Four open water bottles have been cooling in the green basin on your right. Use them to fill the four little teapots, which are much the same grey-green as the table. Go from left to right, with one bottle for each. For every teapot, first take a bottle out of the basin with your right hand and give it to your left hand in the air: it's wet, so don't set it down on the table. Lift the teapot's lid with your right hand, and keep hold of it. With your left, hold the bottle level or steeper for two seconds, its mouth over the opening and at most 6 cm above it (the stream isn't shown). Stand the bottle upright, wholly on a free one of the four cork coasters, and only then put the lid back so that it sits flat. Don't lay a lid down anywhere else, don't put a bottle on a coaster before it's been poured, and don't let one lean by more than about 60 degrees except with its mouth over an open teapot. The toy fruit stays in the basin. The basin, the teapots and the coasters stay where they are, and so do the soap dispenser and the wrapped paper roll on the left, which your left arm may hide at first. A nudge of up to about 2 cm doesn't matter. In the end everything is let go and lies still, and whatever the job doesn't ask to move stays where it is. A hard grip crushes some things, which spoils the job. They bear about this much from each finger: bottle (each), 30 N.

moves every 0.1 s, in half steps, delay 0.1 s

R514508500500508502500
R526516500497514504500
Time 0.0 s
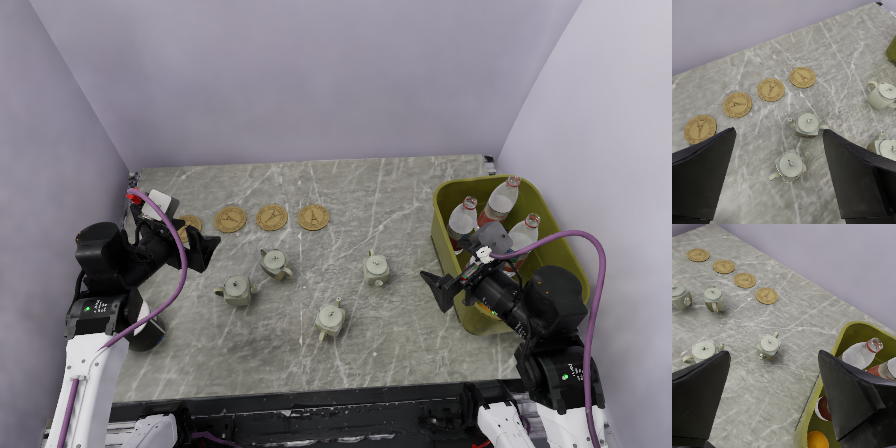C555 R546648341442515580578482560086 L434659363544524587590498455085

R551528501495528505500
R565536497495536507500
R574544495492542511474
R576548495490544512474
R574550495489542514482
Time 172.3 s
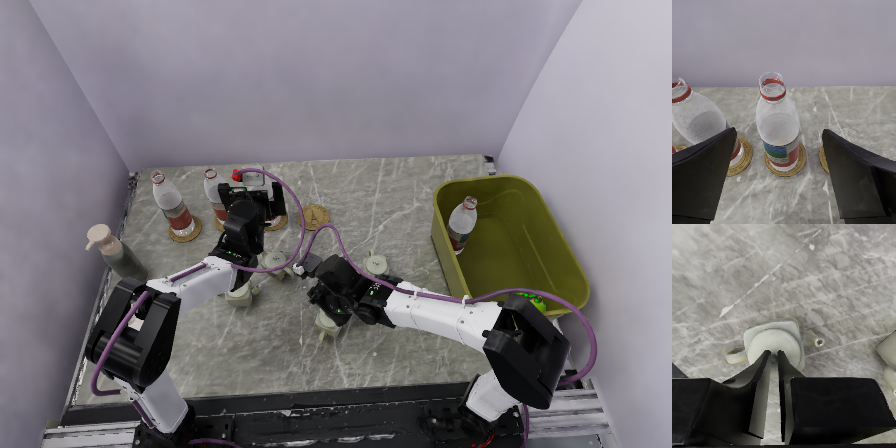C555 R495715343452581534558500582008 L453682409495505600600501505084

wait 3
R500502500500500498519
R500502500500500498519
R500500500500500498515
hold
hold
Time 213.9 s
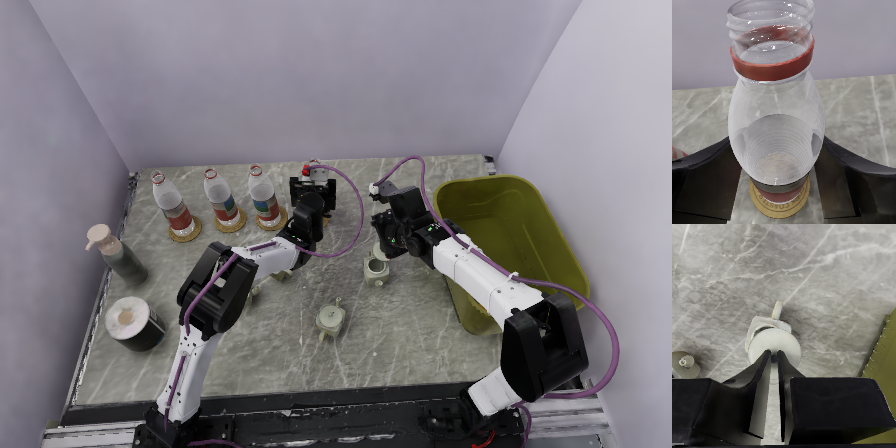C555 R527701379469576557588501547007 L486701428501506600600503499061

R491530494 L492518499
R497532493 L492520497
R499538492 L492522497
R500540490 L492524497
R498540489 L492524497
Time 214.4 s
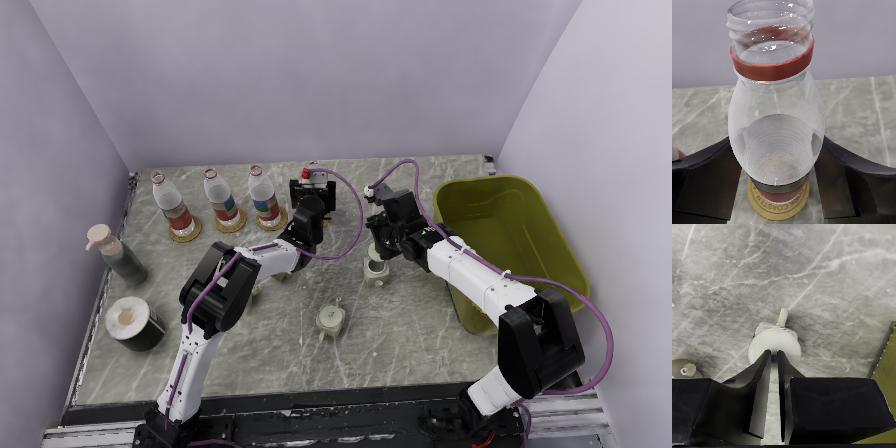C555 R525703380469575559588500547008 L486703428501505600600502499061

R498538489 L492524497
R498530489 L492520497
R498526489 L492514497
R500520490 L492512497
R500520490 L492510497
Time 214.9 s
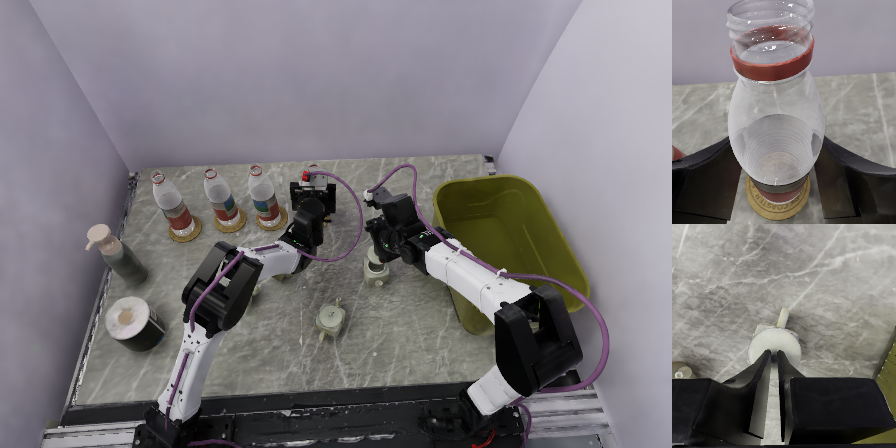C555 R525706380469575559588500547007 L486705428501505600600502499061

R500520488 L492510497
R500522486 L492510497
R502520488 L494510497
R501512492 L494506499
L496508499
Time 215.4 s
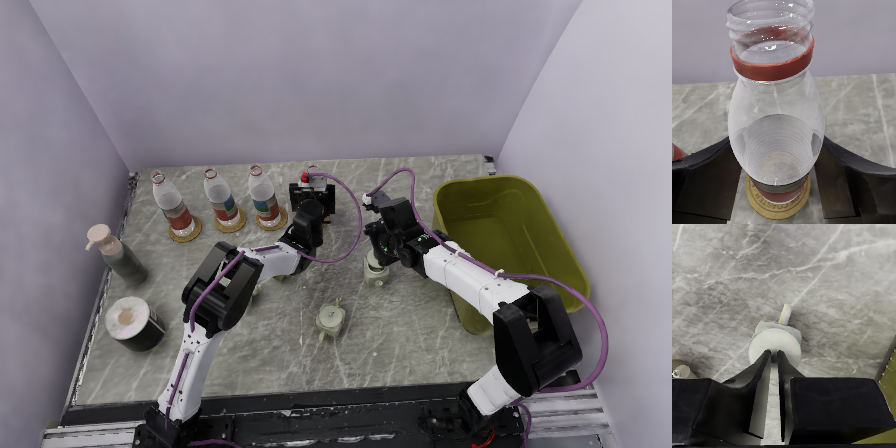C555 R525708378469576558588500547007 L486705428501504600600501499061

L496508499
L498508500
L498508500
L498508500
L500508498
L500508498
L500508498
L500508498
L500508498
L500506498
L500506498
L500506498
L500506498
L500506498
L500506500
L500506498
L500506498
L500506498496500501524
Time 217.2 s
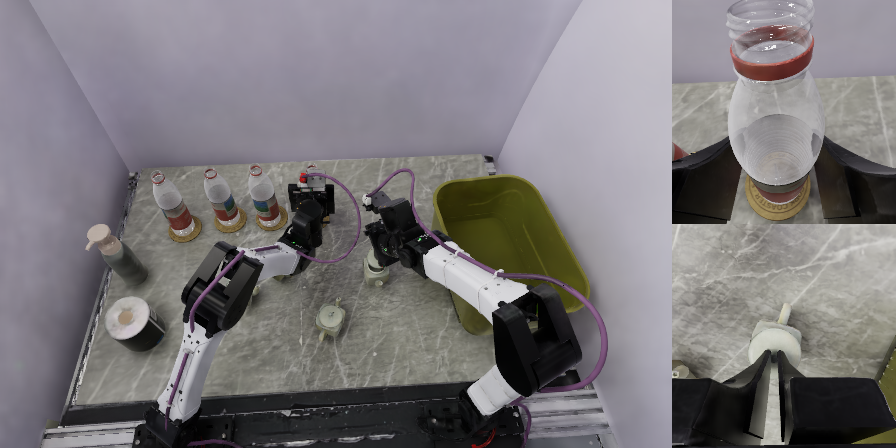C555 R525708378470576558589500547007 L485705428500504600600500500061

L500506498496500501524
L500500500500500500519
L503476507507500495500
L505468507511500494500
L505468507511500494500
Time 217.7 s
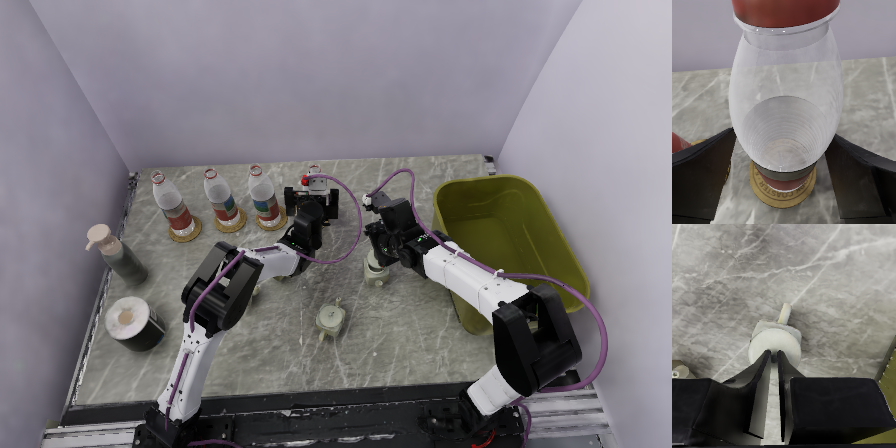C555 R525708378470576558589500547007 L484710426500511599600504500084

L505468507511500494500
L504458487511500494500
L504452466509500495500
L502438443505500497500
L498416431
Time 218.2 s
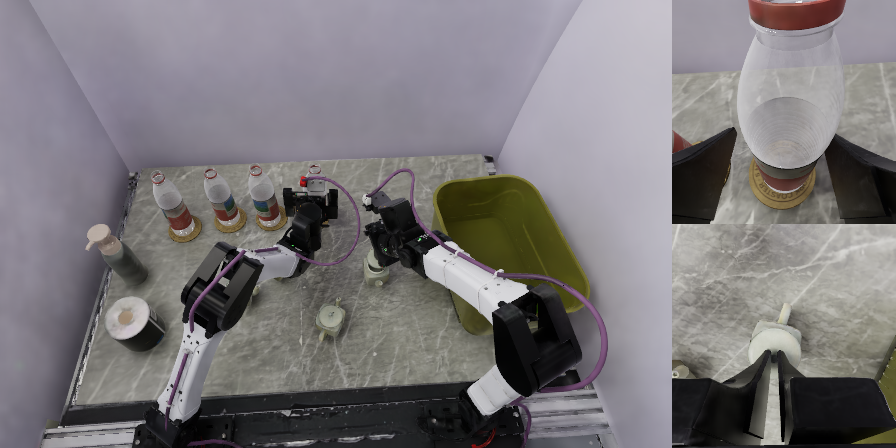C555 R525708378470576558589500547007 L484710425500509600600503500084

L506400442509500495500
R498506500 L507390446509500493500
R498510498498498500500 L503406450
R496514497 L497426449
R496512501 L498440455
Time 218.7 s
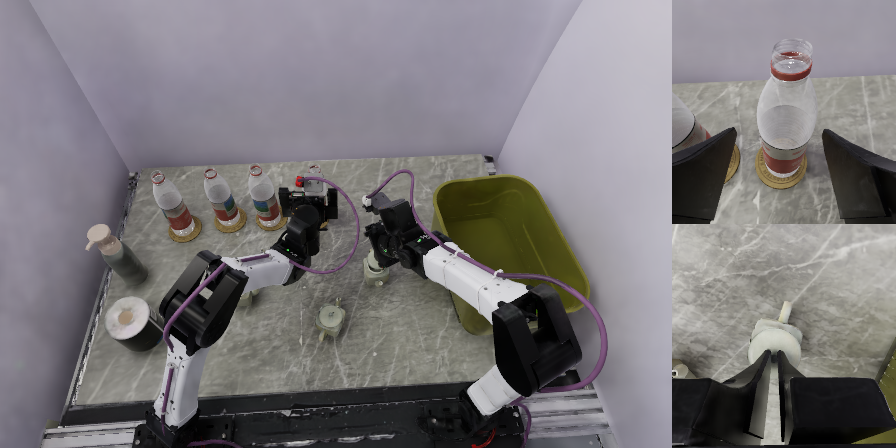C555 R525709378470576557588500547007 L484694416501504600600500499084

R496516501498498498500 L499448459
R495516503 L498460463495498503500
R495518503496498497500 L496470467493498505500
R497518504 L497474469495498505500
R497516504 L497480473495498503500
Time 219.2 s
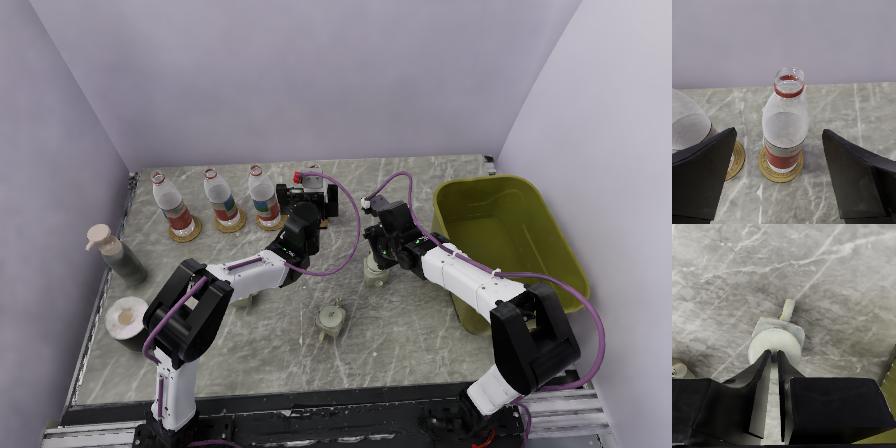C555 R525711377470577556588500547007 L485686411500504600600500500084

R497516504496498497500 L496486477
R497520504 L497490481
R497522504496498497500 L497492483
R497522504494500497500 L499490484
R499522504 L499490484
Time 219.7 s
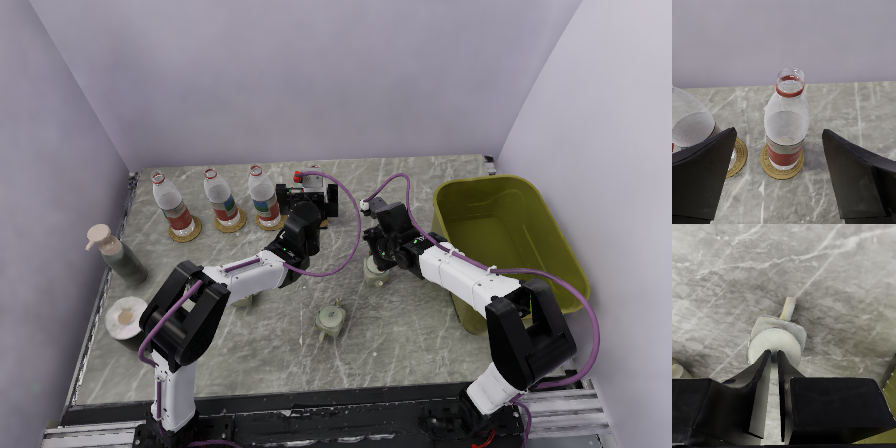C555 R525713377471579555588500547007 L484685410500504600600500500084

R499518504 L500488486
R500512502 L499490492
R500508502 L498498498
R499508504 L498506500
R499508504 L500508500
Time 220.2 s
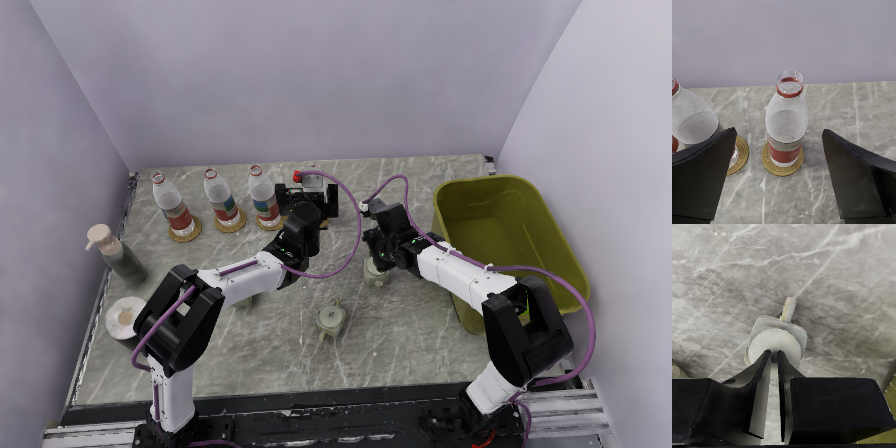C555 R525715377472579554588500547007 L484682408500505600600500500084

R500508502 L500506502
R498506502
R500504502
hold
hold
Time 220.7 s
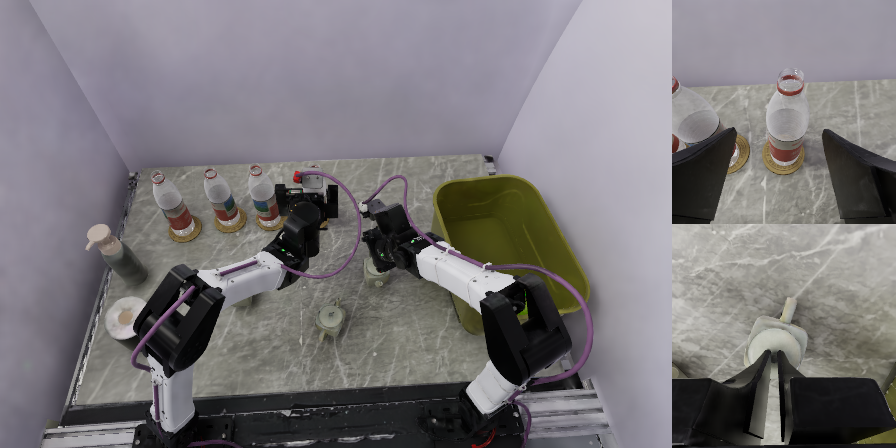C555 R525716377472580553588500547007 L484683408499505600600501500084

hold
hold
hold
R500500500498498500523
R500500500500498500523
R500500500500498500519
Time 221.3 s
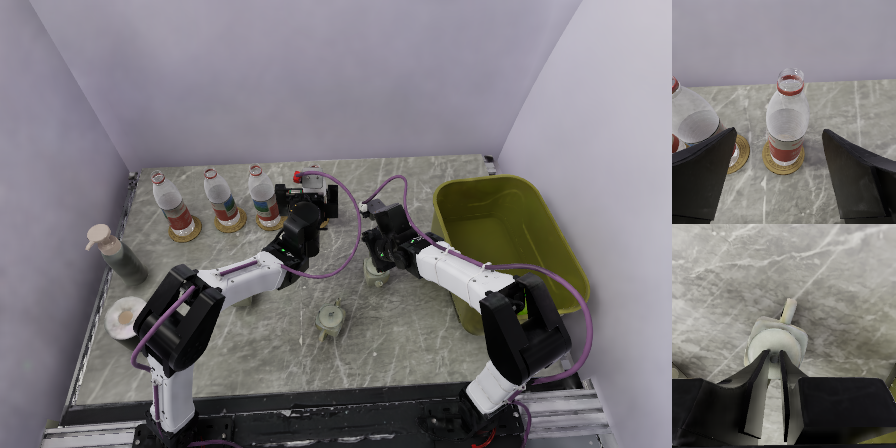C555 R525716377472580553588500547020 L484683408499505600600501500084

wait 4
R499476504506500503500
R499452506513500506500
R496416510524500512500
R494380511533500518500
R494358511533500518540
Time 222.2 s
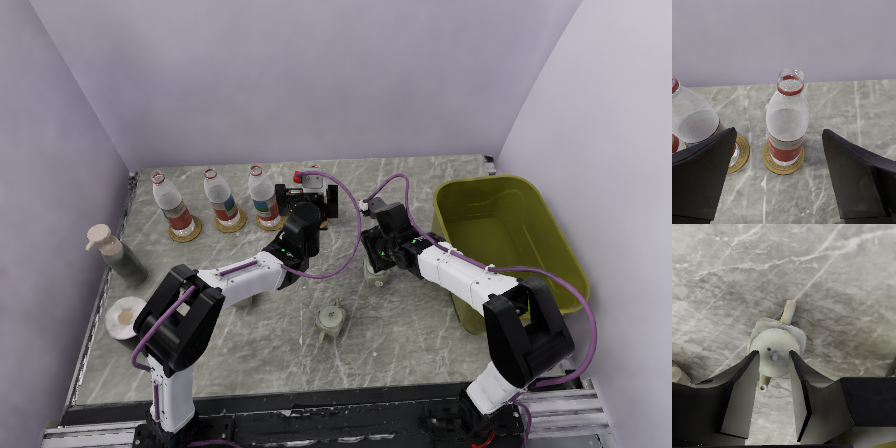C555 R525712378470577556588500547030 L484683408499505600600501500084

R494356511530500515540
R496380510519500509540
R497400506509500506518
R502436498504500503512
R505462493
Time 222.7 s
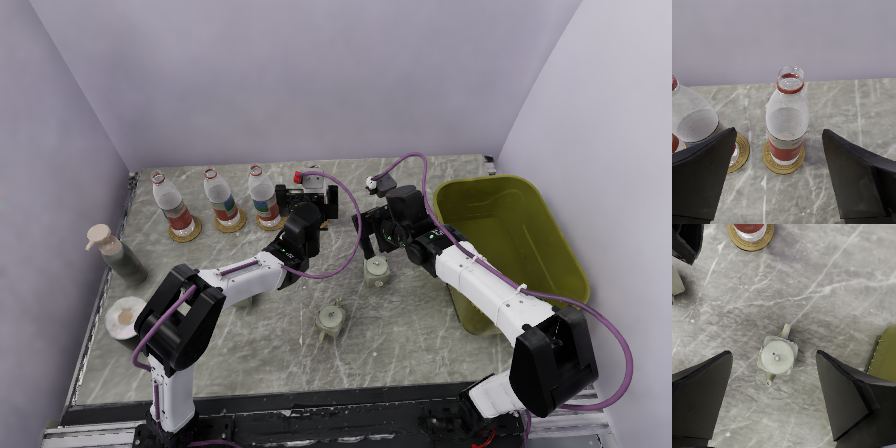C555 R523690381464565567588499547083 L484684408499506600600501500084

R506480491
R505480493
R503476496
R500474500
R500476502
